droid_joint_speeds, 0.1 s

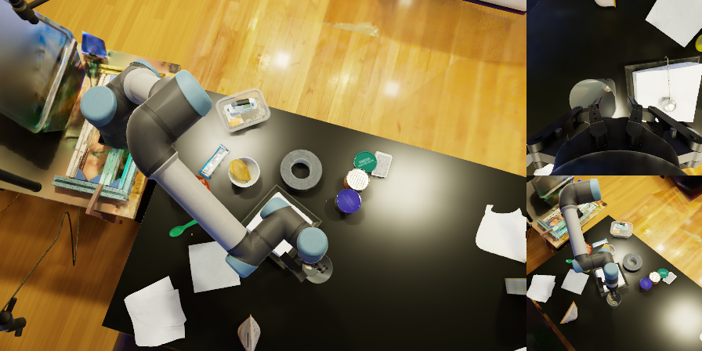R joints -212 -44 67 -119 -90 93, 745 -301 173, 8 -6 -99, -82 57 -10, 50. Camera 616 -389 1405, -5 25 -97, 97 22 0

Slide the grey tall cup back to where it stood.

[0.00, -0.07, -0.02, 0.11, 0.00, 0.00, 0.42]
